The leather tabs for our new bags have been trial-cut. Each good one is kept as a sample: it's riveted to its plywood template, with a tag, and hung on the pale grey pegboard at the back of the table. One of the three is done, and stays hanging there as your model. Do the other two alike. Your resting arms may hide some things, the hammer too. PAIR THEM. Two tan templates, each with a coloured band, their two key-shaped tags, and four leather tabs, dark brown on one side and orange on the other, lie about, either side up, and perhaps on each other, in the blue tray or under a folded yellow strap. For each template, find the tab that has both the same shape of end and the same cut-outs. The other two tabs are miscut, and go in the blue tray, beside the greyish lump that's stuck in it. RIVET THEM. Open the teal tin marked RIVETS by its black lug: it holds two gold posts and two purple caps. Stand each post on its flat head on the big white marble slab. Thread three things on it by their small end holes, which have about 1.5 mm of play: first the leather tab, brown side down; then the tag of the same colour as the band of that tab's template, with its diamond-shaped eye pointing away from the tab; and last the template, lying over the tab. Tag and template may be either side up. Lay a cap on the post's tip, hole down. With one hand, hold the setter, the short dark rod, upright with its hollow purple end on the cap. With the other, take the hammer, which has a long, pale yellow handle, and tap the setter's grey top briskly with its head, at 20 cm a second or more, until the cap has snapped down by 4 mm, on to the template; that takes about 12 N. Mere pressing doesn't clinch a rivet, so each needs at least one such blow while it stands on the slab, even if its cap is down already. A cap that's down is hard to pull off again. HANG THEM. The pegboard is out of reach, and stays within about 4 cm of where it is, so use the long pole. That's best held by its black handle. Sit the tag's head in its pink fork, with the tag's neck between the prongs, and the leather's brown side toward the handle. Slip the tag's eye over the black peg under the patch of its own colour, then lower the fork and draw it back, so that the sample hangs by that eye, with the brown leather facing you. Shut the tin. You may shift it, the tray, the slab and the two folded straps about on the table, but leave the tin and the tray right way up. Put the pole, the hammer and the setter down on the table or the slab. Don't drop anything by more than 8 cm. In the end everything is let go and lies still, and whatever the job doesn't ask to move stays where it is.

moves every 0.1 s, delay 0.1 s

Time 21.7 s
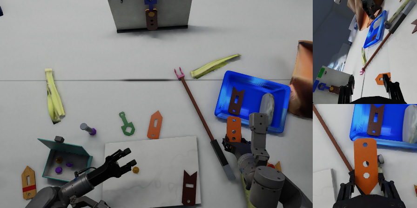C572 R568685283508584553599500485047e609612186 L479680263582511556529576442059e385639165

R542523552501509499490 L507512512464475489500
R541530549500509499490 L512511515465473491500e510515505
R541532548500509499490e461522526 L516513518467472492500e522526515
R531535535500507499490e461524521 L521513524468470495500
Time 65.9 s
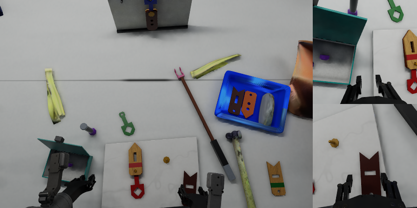C572 R527699238489586550597520488058e608616187 L433693247513590542598483506030e377613162

L433514508495494510500
L444514507496495510500e500507498
L453513505496495508500e501508501
L470510503497497505500
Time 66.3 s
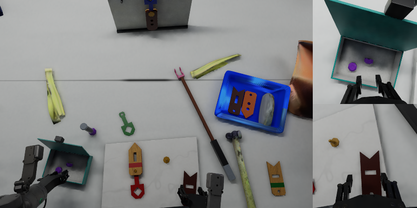C572 R527699238489586550597520488058e608617187 L410699250498593536599496514030e376613160

L481506502498498504500
L492502501
L497501500
hold
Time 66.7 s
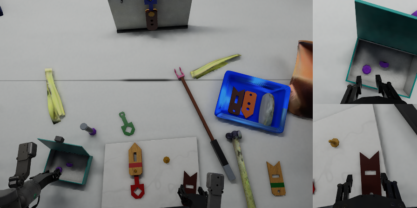C572 R527699238489586550597520488058e607617188 L405700251495594534599500516030e377614161

hold
R501501503499499491500 L498506502
R503502506498499482500 L498511506
R498503510498498477500 L499515505
R500507511498498474500 L500516503
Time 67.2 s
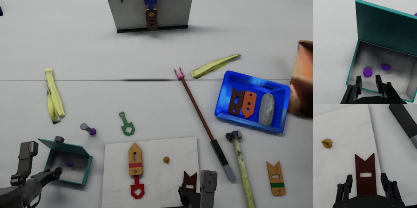C572 R529701240509588547599497488058e599617194 L404704253494594534599500516030e377615163

R497512507499498485500 L500517500
R498514506501499496500 L500517499
R502514501 L500513499
R500510498 L500509499
